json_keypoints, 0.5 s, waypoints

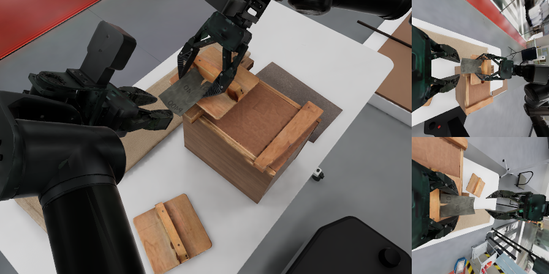R 565 81 244, 12 68 -73, 99 0 16, 64. L 551 178 283, 4 -71 -70, -100 0 -5, 39. Camera 234 389 780, 36 -38 -85, -73 -68 0
{"right": {"points": [549.8, -0.7, 331.1, 523.1, 80.7, 237.2, 605.9, 80.5, 250.9]}, "left": {"points": [546.9, 263.1, 367.6, 521.8, 177.7, 281.8, 580.8, 177.8, 284.9]}}

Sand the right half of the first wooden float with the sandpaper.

{"right": {"points": [558.0, -19.3, 379.0, 530.9, 56.7, 282.9, 603.9, 57.1, 290.7]}, "left": {"points": [546.9, 263.2, 367.5, 522.4, 177.8, 281.7, 580.3, 177.9, 284.7]}}
